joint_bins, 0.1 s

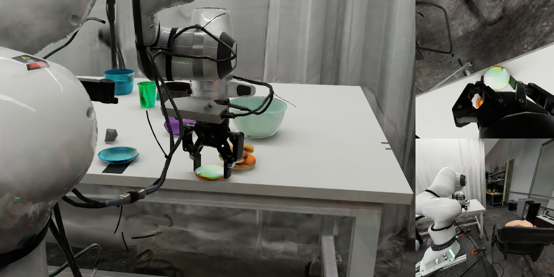R joints 50 45 14 -92 -15 135 21, 611 -319 8, 0 0 -100, 65 76 0, 71. Camera -411 -131 442, 93 -16 -33, -17 -99 0

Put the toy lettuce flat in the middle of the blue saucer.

131 129 129 130 127 126 127 89
